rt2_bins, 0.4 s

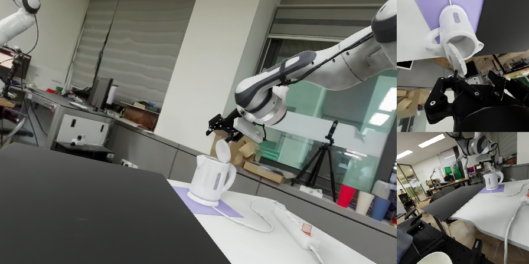R 871 -114 257, 63 14 -76, 2 98 20, 88. Camera 47 406 289, 88 -47 -2, -44 -85 30

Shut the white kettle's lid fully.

0 129 147 107 146 128 128 1
